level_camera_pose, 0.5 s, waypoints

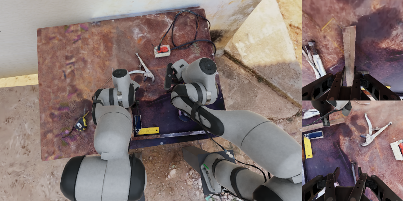R 115 909 231, -26 97 3, 14 0 99, 55. L -134 1051 117, 2 93 -37, 99 2 10, 24. Camera 1086, 0 99 16, 100 0 0
R529727308474597503514500599055 L467763279502593463599502510024

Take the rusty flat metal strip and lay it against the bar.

L467766279503593463600500509000
